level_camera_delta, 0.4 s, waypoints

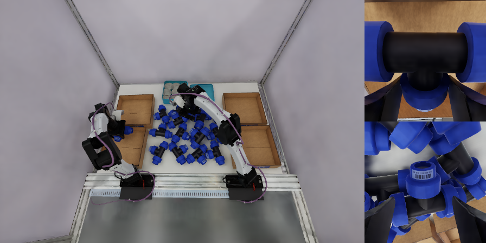R 35 860 538, -9 98 18, 37 -14 92, 76. L -433 889 411, 2 99 16, 100 -1 -7, 55. Camera 981, -4 87 49, 100 5 0

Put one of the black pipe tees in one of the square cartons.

R495517507502497500499 L497513505505498502459
